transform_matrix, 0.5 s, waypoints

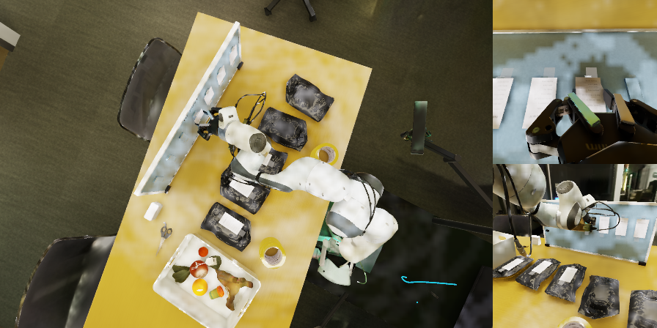R 816 -119 223, 76 -3 -64, 5 100 1, 56. Camera 529 31 1432, 3 -6 -100, -89 -46 0
matrix: -0.643 0.052 0.764 0.816 0.042 0.999 -0.033 -0.119 -0.765 0.011 -0.644 0.223; gripper: 0.056

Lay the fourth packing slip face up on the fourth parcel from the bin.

matrix: -0.645 0.047 0.763 0.803 0.031 0.999 -0.036 -0.118 -0.764 0.001 -0.645 0.226; gripper: 0.015
